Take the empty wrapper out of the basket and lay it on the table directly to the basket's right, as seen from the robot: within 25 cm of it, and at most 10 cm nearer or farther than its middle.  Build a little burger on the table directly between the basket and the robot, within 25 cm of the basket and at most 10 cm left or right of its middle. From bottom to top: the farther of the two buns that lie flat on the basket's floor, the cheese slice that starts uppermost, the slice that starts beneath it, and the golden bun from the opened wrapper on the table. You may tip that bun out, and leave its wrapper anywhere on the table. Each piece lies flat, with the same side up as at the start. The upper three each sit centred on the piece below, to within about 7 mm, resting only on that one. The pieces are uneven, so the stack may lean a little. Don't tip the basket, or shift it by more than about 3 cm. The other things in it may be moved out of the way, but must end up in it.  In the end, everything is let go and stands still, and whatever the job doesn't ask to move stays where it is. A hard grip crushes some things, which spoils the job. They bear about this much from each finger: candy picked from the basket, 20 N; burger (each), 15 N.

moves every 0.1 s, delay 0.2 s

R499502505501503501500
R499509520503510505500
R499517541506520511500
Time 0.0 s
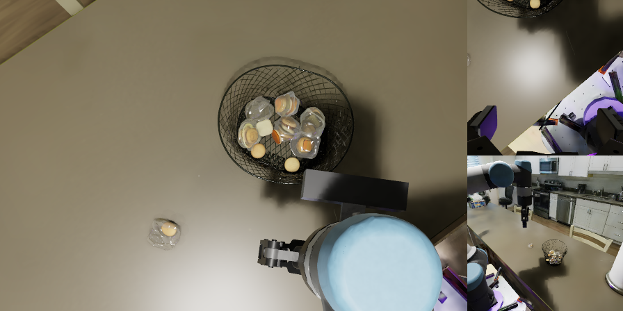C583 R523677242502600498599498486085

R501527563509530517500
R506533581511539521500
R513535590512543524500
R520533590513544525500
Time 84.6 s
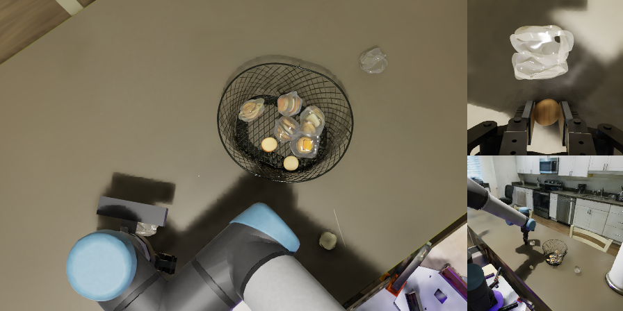C583 R464747241500600500598500482022

R597460515
R610460505
R617464492
R625467480
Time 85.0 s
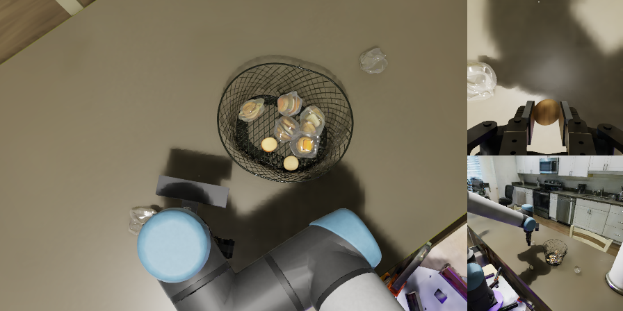C583 R488736247500600500598500482022

R598477479
R592484471
R580492466
R569497465
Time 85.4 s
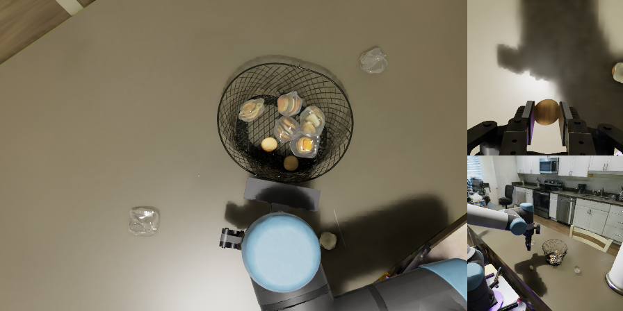C583 R515728243500600500598500482022

R554500469
R535502478
R520503486
R510503492
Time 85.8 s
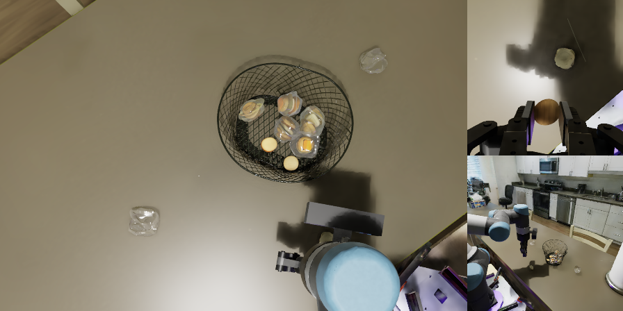C583 R531726236500600500598500482022

R505503495
R503502497
R502502498
hold
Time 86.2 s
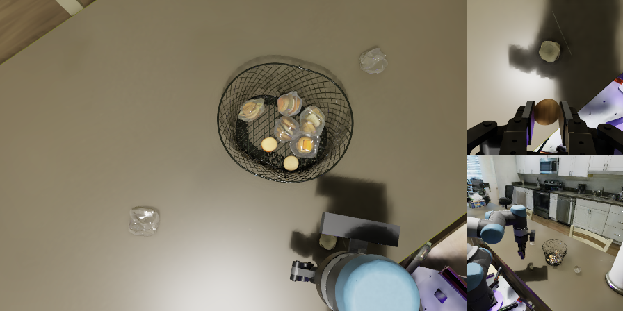C583 R533727234500600500598500482022

hold
hold
hold
hold
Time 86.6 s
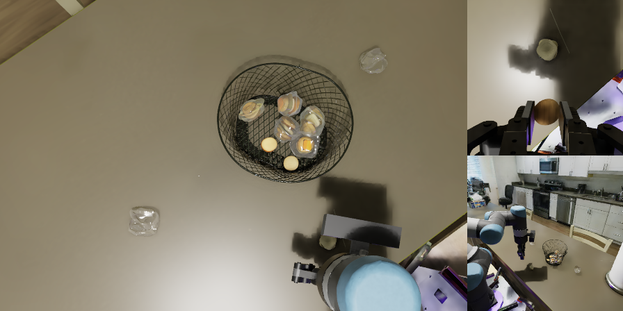C583 R533727234500600500598499482022

R499505505
R501518516
R503535527
R505550535
R506557536
R506551530
R505537520
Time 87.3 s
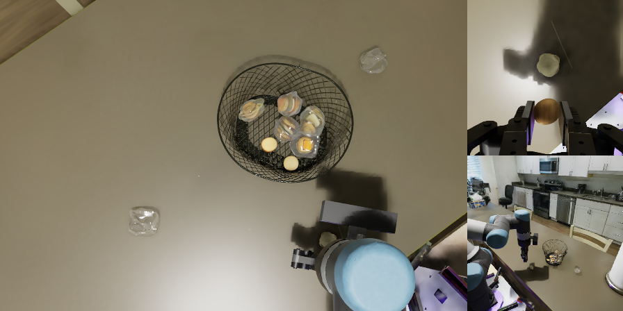C583 R534736240500600500598500482022

R503523512
R502512506
R501506503
R501503501
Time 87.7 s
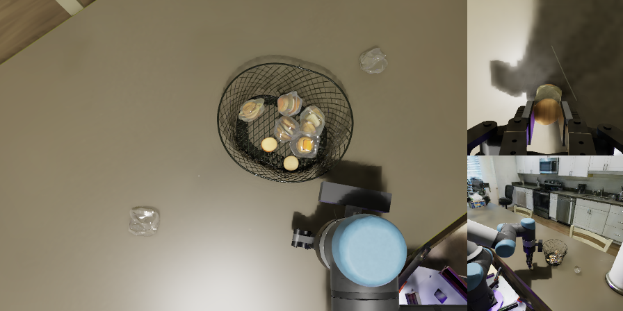C583 R535744245500600500598500482022

R500501501
hold
hold
hold
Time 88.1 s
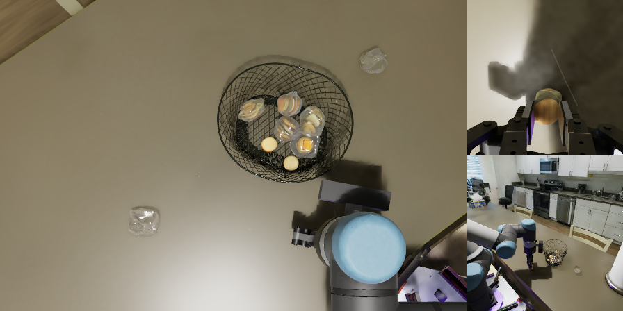C583 R535745245500600500598500482022

R500499500500500501516
R500499500500500501516
R500499500500500500516
R500499500501500500516
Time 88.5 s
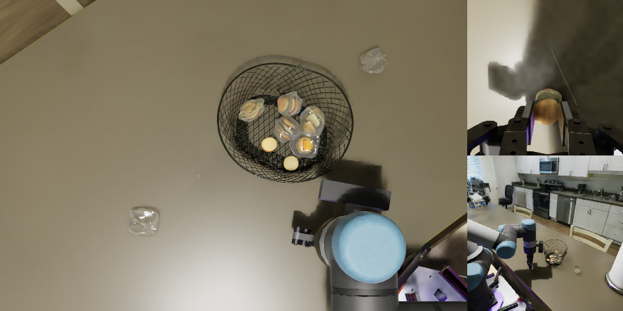C583 R535745245500600500598500482022

R500500500501500500507
hold
hold
hold
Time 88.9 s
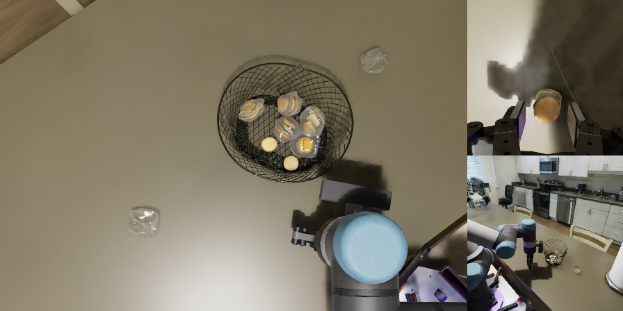C583 R535745245500600500598500482038

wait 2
R501493500
R503474500
R506451497
R508429493
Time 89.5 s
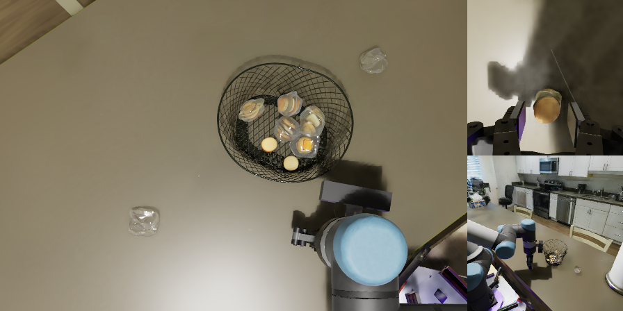C583 R536744245500600500598500482038

R509419487
R508427485
R506447487
R504467491
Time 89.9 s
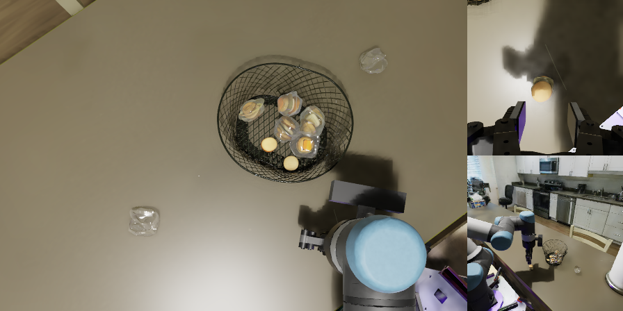C583 R537728243500600500598500482038

R502482495
R501490498
R500494500
R500497501
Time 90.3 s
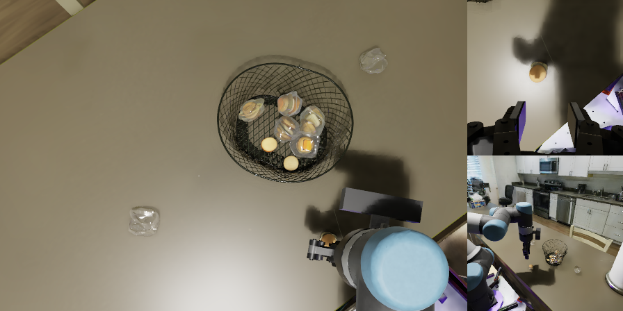C583 R538721241500600500598500482038

hold
hold
hold
hold
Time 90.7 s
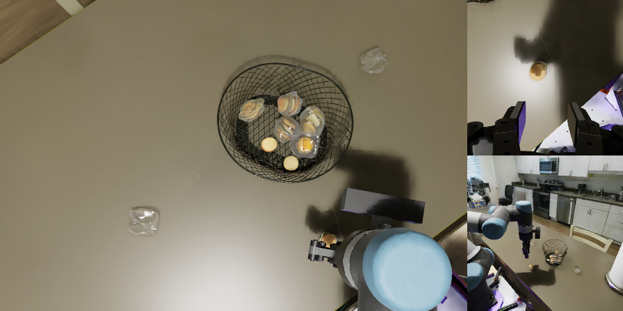C583 R538720241500600501598500482038

hold
hold
hold
hold
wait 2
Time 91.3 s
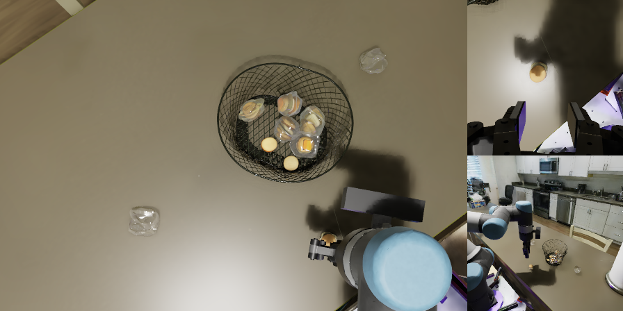C583 R538720241500600501598500482038

hold
hold
hold
hold
